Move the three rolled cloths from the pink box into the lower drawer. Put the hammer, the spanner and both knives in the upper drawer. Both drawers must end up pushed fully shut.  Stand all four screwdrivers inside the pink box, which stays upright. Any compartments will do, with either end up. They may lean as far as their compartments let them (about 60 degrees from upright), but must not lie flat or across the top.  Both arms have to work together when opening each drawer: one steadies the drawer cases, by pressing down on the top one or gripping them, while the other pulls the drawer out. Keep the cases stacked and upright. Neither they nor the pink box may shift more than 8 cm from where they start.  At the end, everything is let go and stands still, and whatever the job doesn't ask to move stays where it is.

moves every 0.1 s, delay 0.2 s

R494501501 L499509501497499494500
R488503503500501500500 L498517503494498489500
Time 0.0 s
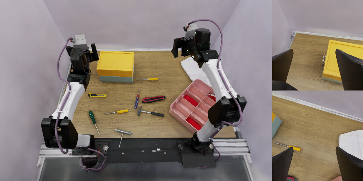C560 R564666414472545585595498532086 L433660407484509598599502516085

R477507504500501500460 L496527506490496483475
R465511505499500500460 L494532510488495479475
R458513507499500501460 L493530512487494476481
R457512509500501501460 L494525513489494475500
R459508511501502502460 L495522513489494474500
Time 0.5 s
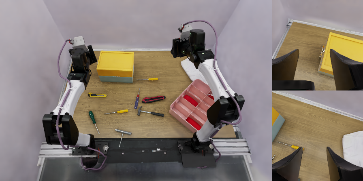C560 R557669414470547583594497535046 L431670408481522596597491521061

R459503512503503502471 L496524512489494473500
R458498513504503503493 L496526512488494473500
R457493513505503503500 L496527512488493473500
R457492513505503503500 L497527512488493473500
R457492513505503503500 L498526512488493473500
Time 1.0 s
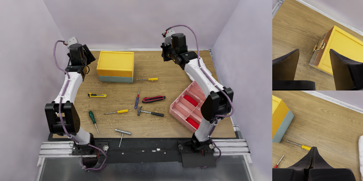C560 R540679414469553579592498538000 L427682413481543588589469534061

R458495513504503503500 L498526512488494473500
R457496513504502503500 L498526512488494473500
R457497512503502503500 L499526512488494473500
R457498511503502503500 L500526512487493473500
R457499510502502503500 L502526511487493473500
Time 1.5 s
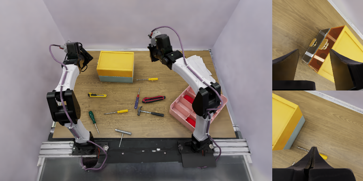C560 R523682417467553578591497541000 L424695418489562578573452549061

R457502508501502503500 L502525511487493474500
R457504507501502502500 L504526510487493473500
R458505506 L504527510487493473500
R458507506501502502500 L505527509487493473500
R459508506500502502500 L506527509487493473500
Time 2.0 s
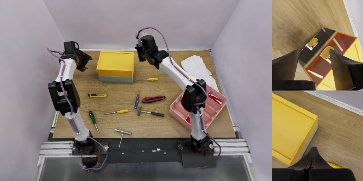C560 R505686420464552577590498543000 L422708423501576565552444565061

R463512506 L508526508487494473500
R466515505500502501500 L510525509487494473500
R477519502 L511526508487494474500
R485518501 L511524507488494476500
R493510501501503502500 L511516503491495481500
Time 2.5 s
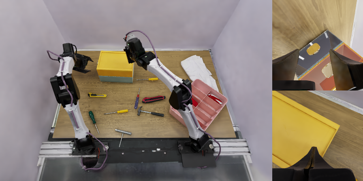C560 R489693422462552576589499545000 L422721427519583553528444578061

R497505504502503503500 L512510501492496484500
R497503505502503503500 L511505501494497486500
R497498505503503504500 L510503504496497487500
R497498505504503504500 L510504502496498489500
R498501504503503503500 L510504499496498490500
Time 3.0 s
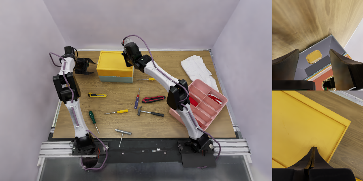C560 R487700421463555575589498545000 L425730429531584545514449585061

R500503502502503502500 L509502499497499492500
R502507499 L507498500498499494500
R503510497 L506497500499500495500
R503512496 L505498500499500496500
R504512496497502499500 L504498500499500496500
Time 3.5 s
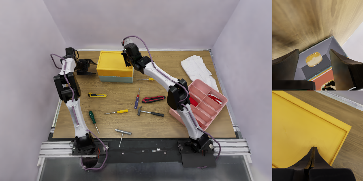C560 R486700423462550578590499545000 L427732429535583543508451587061

R504512495497502498500 L504498500499500496500
R504512494496502498500 L504498500499501496500
R504512494496502498500 L504498500499501497500
R505512494496502498500 L503497500
R505512494496502498500 L501497499
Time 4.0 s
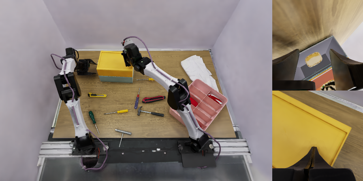C560 R485700424461548579590500544000 L427733429537583543507452587061

R505512494496501497500 L500497499
R504512494496501497500
R504511494496501496500
R504511494496501496500
R504510495496500497500
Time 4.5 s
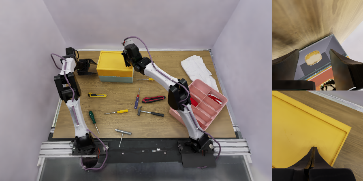C560 R485700424462548579590501543000 L428732429539582542506452588061

R503510495496500497500
R503510496496499497500
R503509496497499497500
R502509497497499498500
R502509497497499498500
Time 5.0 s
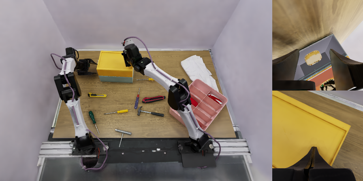C560 R486700423463548579591500542000 L428732429539582542506452588061

R501509498498499498500
R501509498498499498500
R501509498498499498500
R501509498498499498500
R501509498498499498500
R501509498498499498500
R501509498498499498500
R501509498498499498500
R501508498498499498500 L505501501
R501509498498499498500 L511502501501499501500
R501508498498499498500 L517503500
R501508498498499498500 L522504497
R501509498498499498500 L525498497
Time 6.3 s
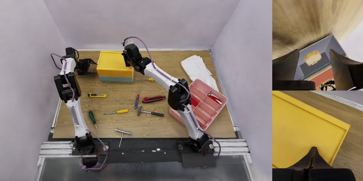C560 R486700423463549579591500542000 L428733429538582542506452588061

R501508498 L523489500503500501500
R500500500500500500500 L500500500500500500500
L500500500
L497497502
hold
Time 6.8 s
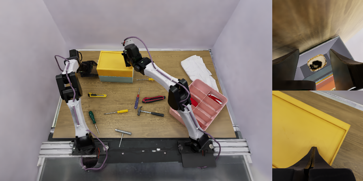C560 R486700423463549579591500542000 L432736428539583540504455589060

L500506496
L501509495
L501509495
L501509496
L501508496
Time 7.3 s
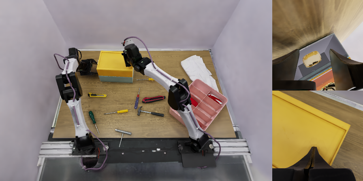C560 R486700423463549579591500542000 L432733429539582542505453588060

L500506497
L500503498
L500503498
L500503498
R500504500 L502500498502501501500
R500509500 L505497499504502503500
R500509500 L508495499504502503500
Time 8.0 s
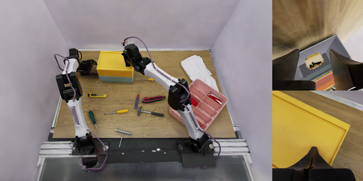C560 R486700423463549579591500542000 L432735429539583540504455589060

R500508500 L508488502505501504500
R499508501 L507489502504501504500
R499508501 L510489501504501504500
R499508501 L513489501503501503500
R499508501 L513490500503501503500
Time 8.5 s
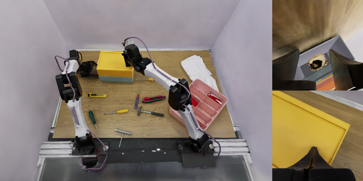C560 R486700423463548579591500542000 L433736428540582541504454589060

R499509501 L514490500502501503500
R499508501 L514490500502500503500
R500508501 L511490501502500502500
R499508501 L509490501502500502500
R499508501 L507490501
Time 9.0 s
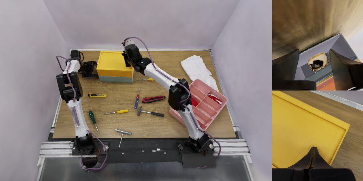C560 R486700423463548579591500542000 L435736427540582541506453588060

R499508501 L506490502
R499508501 L506490502502500502500
R499508501 L506490502502500502500
R499508501 L505490502
R499508501 L504490502
R499508501 L501490503
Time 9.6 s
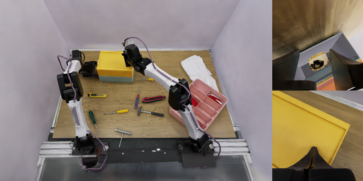C560 R486700423463548579591501542000 L437736427539583540506454588060

R499508501 L499491503
R499508501 L499491503
R500508501 L499491503
R499508501 L500493503
R499508501 L500495502
